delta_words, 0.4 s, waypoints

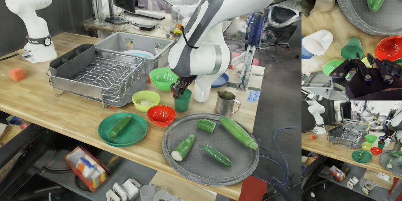R 110 506 796, -17 94 28, -67 10 -73, 31. Camera 602, 0 56 83, 100 0 0

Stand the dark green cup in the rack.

R left 1 down 22 away 6 tipaway 1 tipright 1 close 1
